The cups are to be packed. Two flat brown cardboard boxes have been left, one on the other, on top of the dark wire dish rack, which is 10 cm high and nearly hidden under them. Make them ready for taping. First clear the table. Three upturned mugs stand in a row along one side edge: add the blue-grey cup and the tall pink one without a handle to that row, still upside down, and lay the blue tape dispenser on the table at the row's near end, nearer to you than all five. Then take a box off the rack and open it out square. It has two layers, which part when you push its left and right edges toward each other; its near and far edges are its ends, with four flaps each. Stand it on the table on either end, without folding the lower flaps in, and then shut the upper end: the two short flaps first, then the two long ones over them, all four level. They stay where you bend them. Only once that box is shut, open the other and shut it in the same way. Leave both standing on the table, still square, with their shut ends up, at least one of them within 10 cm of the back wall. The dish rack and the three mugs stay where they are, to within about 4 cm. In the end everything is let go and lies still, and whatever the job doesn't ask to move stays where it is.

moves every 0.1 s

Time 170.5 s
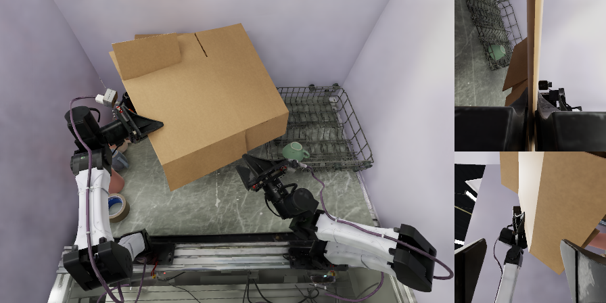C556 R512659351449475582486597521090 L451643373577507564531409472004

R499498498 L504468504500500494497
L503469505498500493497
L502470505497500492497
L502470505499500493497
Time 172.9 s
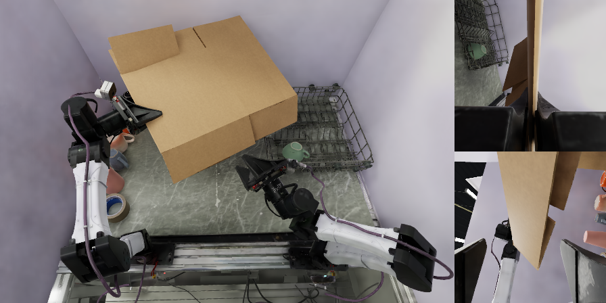C556 R511659350448474581486597521090 L452634376577503564519404481004

hold
hold
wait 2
R509502507500497501500
R518504514500494502500
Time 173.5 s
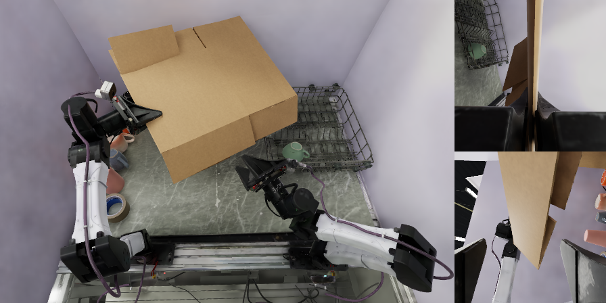C556 R512658351447474581485596522090 L452634376577503564519404481004

R528506523500494503500
R531509527499495503500
R519509516499494502500
R516507516499494502500
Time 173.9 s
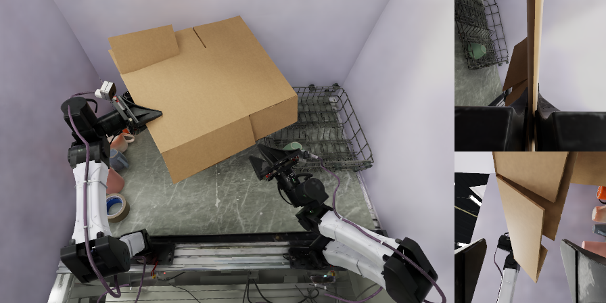C556 R523661361449474582484596521090 L452634375577503564519404481004

R518505519500496502500
R518504520500498502500
R514499526500500502500
R505494528501500503500
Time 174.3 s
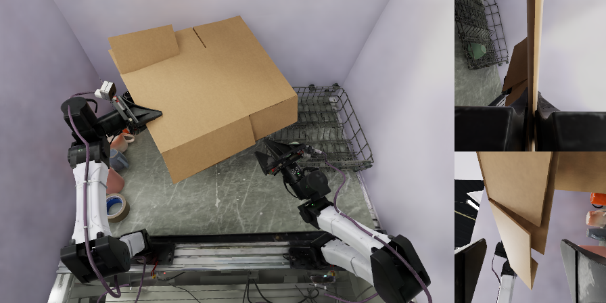C556 R528665368449477583485597517090 L452634375577503564520404481004

R496488532502500503500
R493477534504502503500
R490467531506501504500
R489465529507501504500
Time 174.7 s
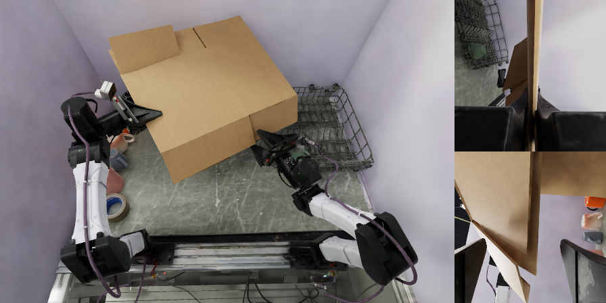C556 R524666377449481584486598514090 L452634375577503564520404481004

R494472521506501504500
R498480513505501503500
R507480498502501502500
R512475490499501500500
